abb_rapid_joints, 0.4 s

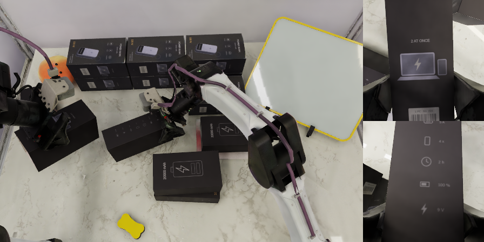R joints 33 140 123 -62 -56 -75, 354 76 92, -37 77 -53, 90 43 0, 59. L joints 13 88 81 -67 29 58, 312 319 185, 34 -42 -84, -76 -65 3, 75. Camera -14 -11 850, 46 2 -89, 1 -100 -2
T_ROB_R: MoveAbsJ [32.6,139.7,123.3,-62.0,-56.4,-75.4], vmax, fine, tool0;
T_ROB_R: g_MoveTo 58.8;
T_ROB_L: MoveAbsJ [13.0,87.6,80.9,-67.2,28.7,57.7], vmax, fine, tool0;
T_ROB_L: g_MoveTo 74.7;

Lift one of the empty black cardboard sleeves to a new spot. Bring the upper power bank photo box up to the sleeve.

T_ROB_R: MoveAbsJ [31.7,146.6,133.1,-67.0,-58.0,-75.6], vmax, fine, tool0;
T_ROB_R: g_MoveTo 44.8;
T_ROB_L: MoveAbsJ [14.4,74.5,66.6,-65.0,27.1,57.9], vmax, fine, tool0;
T_ROB_L: g_MoveTo 73.0;
